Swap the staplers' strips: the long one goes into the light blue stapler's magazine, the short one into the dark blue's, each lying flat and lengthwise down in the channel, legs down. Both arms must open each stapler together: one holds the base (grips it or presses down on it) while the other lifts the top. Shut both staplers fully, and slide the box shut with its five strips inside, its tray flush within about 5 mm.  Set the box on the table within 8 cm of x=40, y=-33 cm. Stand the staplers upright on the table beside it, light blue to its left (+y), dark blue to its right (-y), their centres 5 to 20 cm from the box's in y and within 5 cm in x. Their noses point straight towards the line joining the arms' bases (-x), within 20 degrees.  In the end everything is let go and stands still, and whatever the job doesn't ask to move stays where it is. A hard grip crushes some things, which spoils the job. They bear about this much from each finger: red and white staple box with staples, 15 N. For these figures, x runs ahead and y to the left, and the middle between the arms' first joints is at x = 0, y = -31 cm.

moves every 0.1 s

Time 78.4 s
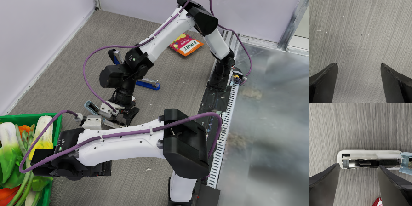C553 R470711384475583451408494538054 L461690333502580560600499497059

R488485496495498506500 L500499502
R488485496495498506500
R489486496496499505500
R491487496497499505500
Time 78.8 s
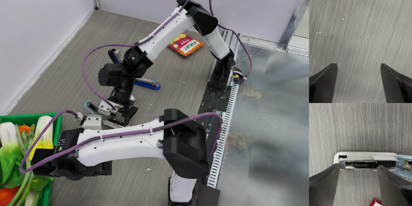C553 R468709383473581448407493537054 L461689334503579561600499497059

R494490497498500503500
R498494498
R500496499
R501496500
R501496500
R501497500
R501497500
R501497500
R501497500
R500497500
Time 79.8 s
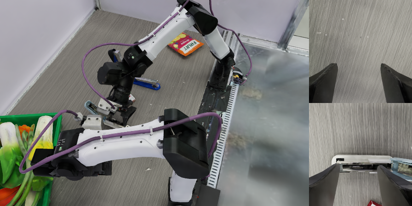C553 R467708383472580447407492537054 L461689334503579561600499497059

R500497500
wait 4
R499504502
R498508503
R498508503501501499500
R499511503
R499514503502501498500
R500516504502501497500
R500517504502501497500
R501519505502501497500
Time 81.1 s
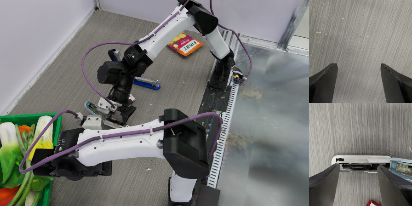C553 R467707382472580447407491537054 L461689334503580560600499497059

R502521505502501496500
R502521505503501496500
R502521505503501496500
R502521505502501496500
R502521505502501496500
R502521505503501496500
R502520505502501496500
R502519504502501497500
R501514504
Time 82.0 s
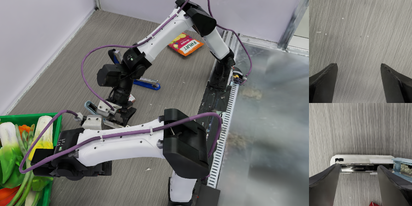C553 R467711383473581448407493537054 L461689334503580560600499497059

R501507502
R501503501
R502503502
R502503502
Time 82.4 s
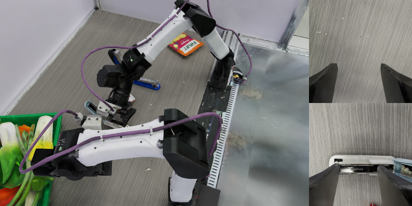C553 R466711383473581448407493537054 L461689334503580560600499497059

R502503502
R502502502
R502501502
R502501502
R502501502
R502501502
R502501502
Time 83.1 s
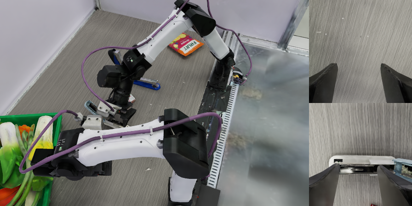C553 R466712383473581448407493537054 L461689334503580560600499497059

R502502502501500499487
R502502501501500499487
R503502501501500499480
R503503502501499499489
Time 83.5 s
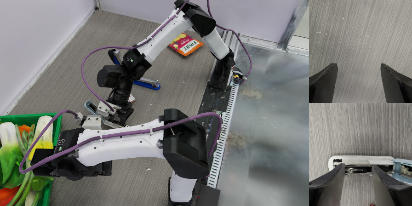C553 R466712383472581448408492537035 L461689334503580560600499497059

R503504501501499498482
R504504501501499498489
R504505502501499498482
R503505502501500498489
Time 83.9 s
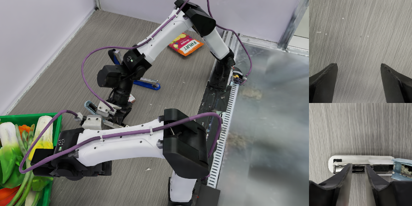C553 R466712383472581448408493537019 L461689334503580560600499497059

R503504501501499498492
R502504501
R500496500500500500500
R498488499499500502500
R497482498499500503500
R495474497498500504500
R495475497498500504500
R495475497498500504500
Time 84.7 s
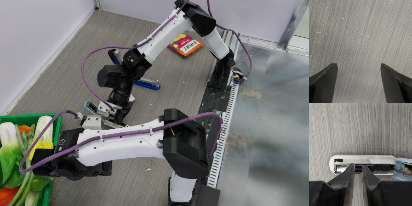C553 R467712384473581448408493537011 L461689334503580560600499497059

R494475496497500504500
R494476496497500504500
R494476496497500505500
R494475496497499505500
R494476495497499505500
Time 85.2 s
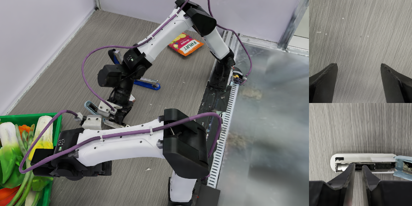C553 R467711384474582449407494537011 L461689334503580560600499497059

R492477494497499505500
R490479493496499506500
R492485494497499505500
R496494496498499503500
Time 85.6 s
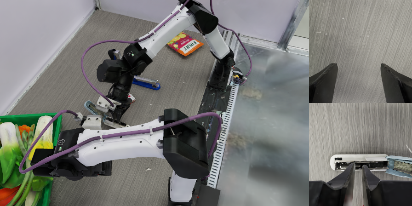C553 R466706383471580447408491538011 L461689334503580560600499497059

R497499497
R498502497
R498502497
R499502498
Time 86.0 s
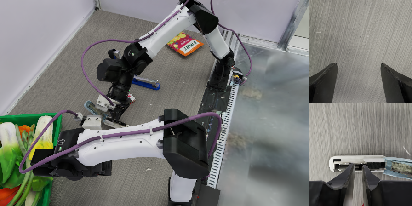C553 R465705383469579447408490538011 L461689334503580560600499497059

R500503499
R501504499
R502504499
R502504500
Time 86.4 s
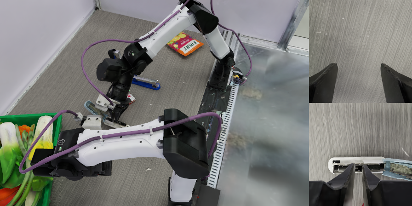C553 R465705383469578446408490538011 L461689334503580560600499497059

R502504500
R502504500
R502504501
R501504501
R502504501
R501504501
R506509501500500495512
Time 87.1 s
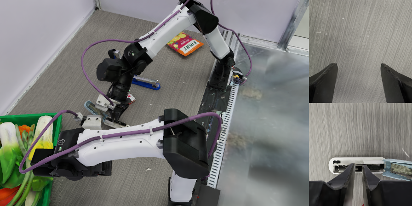C553 R465705382469578446408490537012 L461689334503580560600499497059

R510514502500499491512
R513518502499499489516
R514522503500499487508
R511522503501500489505
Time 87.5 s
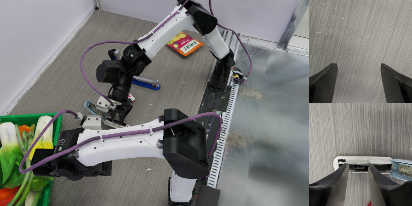C553 R467707382474579444407495536029 L461689334503580560600499497059

R509520502501500491500
R506516502501500494500
R505513502501500495500
R504513502501501495500
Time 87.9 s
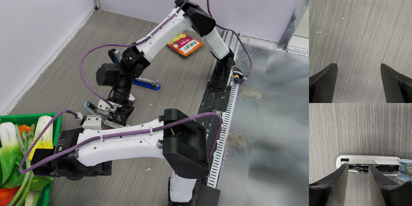C553 R468710383478580444406499535029 L461689334503580560600499497059

R505515503502501495500
R505515503502501495500
R504512502501501496500
R504511502501501496500
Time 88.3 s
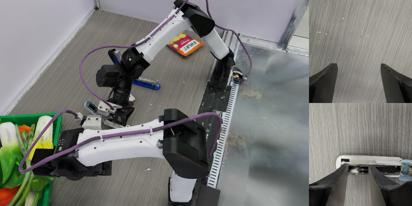C553 R469712383479581445406500535029 L461689334503580560600499497059

R504510502501501496500
R504510502501501496495
R504510502501501496495
R503509502501501497490
R503508503502501497490
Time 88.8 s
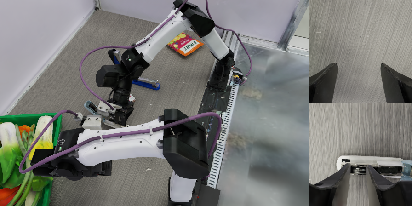C553 R469712383480580444406501535021 L461689334503580560600499497059

R503508503502501497490
R503508503502501497491
R504508503502501497492
R505507502502501497494
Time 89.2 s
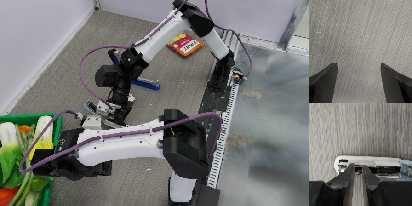C553 R468712383480580444406501535011 L461689334503580560600499497059

R506507502502501497495
R506507502502501497495
R505507503502501497495
R504503502502501498505
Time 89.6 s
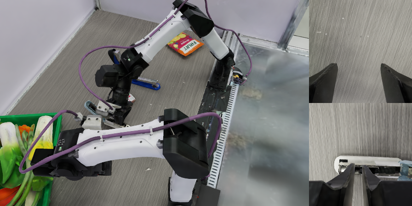C553 R468712383480580444406501535011 L461689334503580560600499497059

R503499500
R502495499501501499500
R500491499500501500500
R498481499499501502500
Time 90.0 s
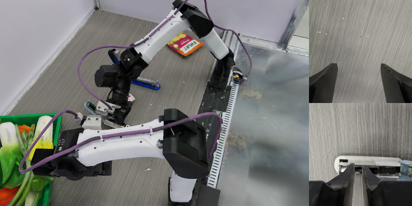C553 R468712383480581444407501535011 L461689334503580560600499497059

R497472498498501504500
R497472498498500504500
R496473497497500505500
R495473496497500506500
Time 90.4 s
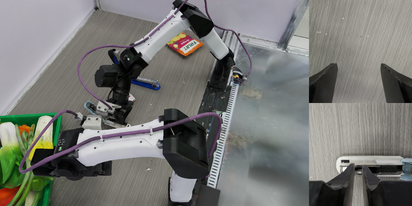C553 R469712383482582445407503536011 L461689334503580560600499497059

R494473495497500507500
R495473495497500506500
R494473495497500506500
R494473496497500506500
R493474496497500506500
R493477496497500506500
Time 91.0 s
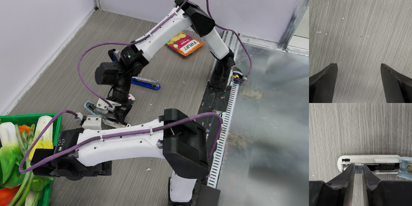C553 R468708383480580444407501536011 L461689334503580560600499497059

R494484497498500505500
R497496499
R498504500
R498506500
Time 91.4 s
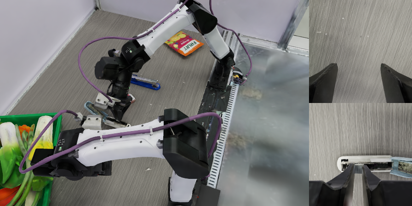C553 R468704383477579443407499536011 L461689334503580560600499497059

R498506500
R499506500
R499506500
R500507500
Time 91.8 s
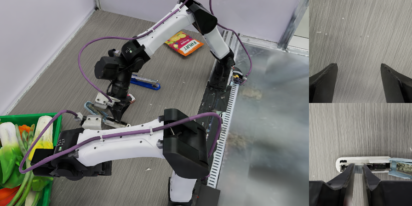C553 R467704382476578443407498536011 L461689334503580560600499497059

R501507501
R502507501
R502507501
R502507501
R502507501
R502507501
R502507501
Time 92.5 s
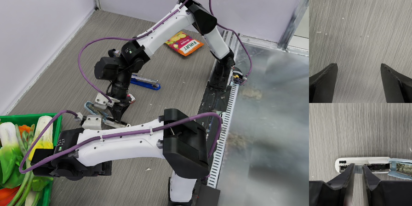C553 R467704382476578443407498536011 L461689334503580560600499497059

R502505501
R502503501
R502501501
hold
R509487507
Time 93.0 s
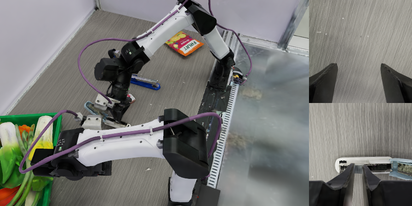C553 R467705383477579443407499536011 L461689334503580560600499497059

R517473513
R532468531500502500500 L510503525501502500500
R544458545499503501500 L520505550501504500500
R542456563498508503500 L530508572501505500500
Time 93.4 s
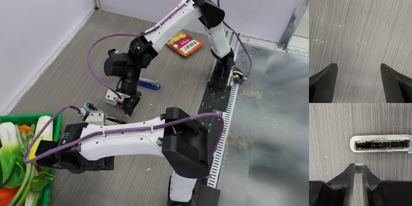C553 R478703391479581446408502538011 L465691341507580560600497493059

R532460573498512504500 L533507581501505502500
R527471576498514503500 L527505578501501504506
R528481576499514502500 L521506577502499504506
R530485575499513501500 L520507577502498504507
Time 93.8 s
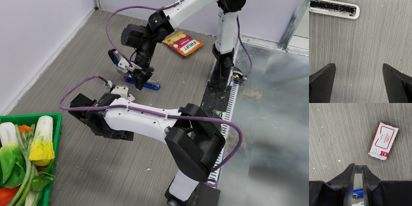C553 R487697417468581451416500555011 L478693366514580558598497481065

R532484574499512501500 L519507579502498504500
R533482573498511500500 L519510580502498503500
R535484571498510500500 L518511582502498503500
R537486569498509499500 L515505586504498505505
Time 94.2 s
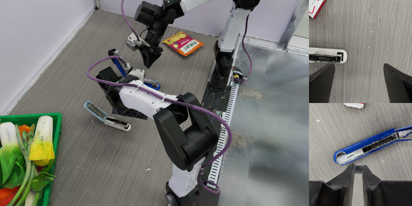C553 R494693443458581458428499570011 L489698388519582555597494475068

R539489568498509498500 L514499590506498507505
R540489567498509498500 L515498591507499506506
R540490565498508498500 L517499590507500506500
R539490560498506498500 L519500590506500505500
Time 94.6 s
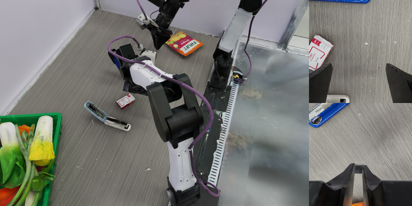C553 R505692469454582467443501582011 L496701413519582554596497471074

R536488555497504499500 L521501590506501505500
R525485540497499501500 L506507578506502504500
R516486528497495502500 L491515564506503504500
R508489508497492502500 L476518540504501503500
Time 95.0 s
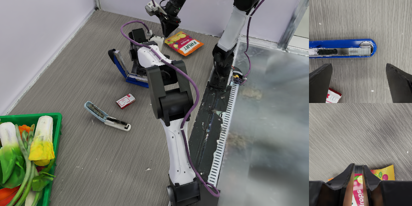C553 R513691485453583471448501586011 L501705436521581556594499466074

R504490496497493503500 L470518525503500503500
R501489492497494503500 L477508513504501503500
R499489493497496503500 L487498509504502503500
R499489493497497503500 L496493508505503502500
